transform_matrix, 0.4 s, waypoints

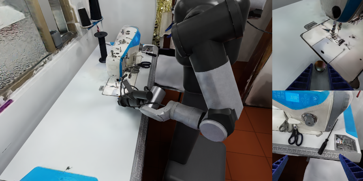R 237 -421 200, 74 30 -60, 38 -92 2, 103. L 331 108 19, 80 -37 -48, -42 -91 0, 31. Camera -20 658 652, 31 -67 -67, -91 -41 -1
right matrix: 0.553 0.385 0.739 0.237 0.244 -0.923 0.298 -0.421 0.796 0.016 -0.605 0.200; gripper: 0.103
left matrix: 0.433 -0.422 0.796 0.331 -0.204 -0.906 -0.370 0.108 0.878 -0.002 -0.478 0.019; gripper: 0.031

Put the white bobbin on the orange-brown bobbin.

right matrix: 0.573 0.464 0.676 0.250 0.385 -0.880 0.278 -0.428 0.723 0.101 -0.683 0.190; gripper: 0.084
left matrix: 0.432 -0.421 0.797 0.313 -0.203 -0.907 -0.369 0.122 0.879 -0.002 -0.478 0.034; gripper: 0.032
